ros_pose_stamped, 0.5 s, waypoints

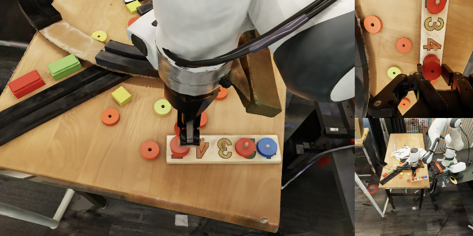R 505 170 85, 1 0 -100, -1 100 0, 35. Camera 519 388 544, 0 -46 -89, -100 -1 0
pose: {position: {x: 0.5048, y: 0.1700, z: 0.0848}, orientation: {x: -0.006, y: 1.000, z: 0.001, w: 0.003}}
gripper: {position: 0.0349}

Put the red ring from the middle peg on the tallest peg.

pose: {position: {x: 0.5094, y: 0.1782, z: 0.0818}, orientation: {x: -0.008, y: 1.000, z: 0.001, w: 0.000}}
gripper: {position: 0.0204}
